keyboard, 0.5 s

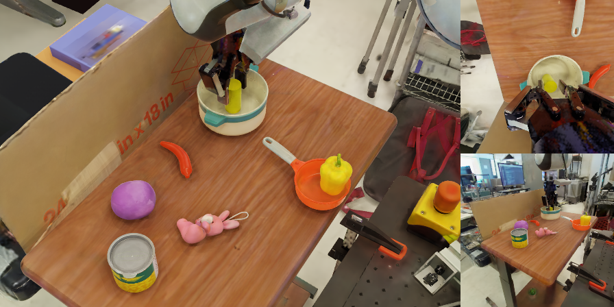R 3 693 712, 2 100 -2, -60 0 -80, 47. Camera 743, 0 77 63, 100 0 0

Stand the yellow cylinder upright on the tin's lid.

-
